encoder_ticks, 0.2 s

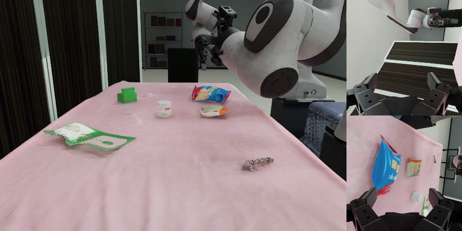R joints 2 14 -31 -131 48 96 72, 411 -294 162, -9 81 -58, -5 58 82, 85. L joints 7 12 19 -151 -89 67 -154, 412 160 288, 30 -90 30, 9 -29 -95, 85. Camera 470 911 266, 7 -95 -30, -100 -8 0
2071,2211,1690,557,2592,3142,2863,85,2131,2189,2269,334,1037,2809,299,85

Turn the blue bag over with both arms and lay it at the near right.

2069,2182,1681,536,2583,3148,2868,85,2131,2189,2269,334,1037,2809,299,85
